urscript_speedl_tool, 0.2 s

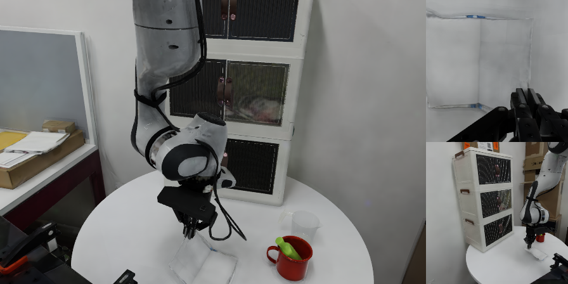R -47 530 600, -13 99 4, -92 -13 38, 8. Camera 624, 1 39 92, 100 -3 0

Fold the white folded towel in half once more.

speedl(in_tool([-0.001, 0.002, 0.000, 0.00, 0.00, 0.00]), a=5)
rq_move(254)
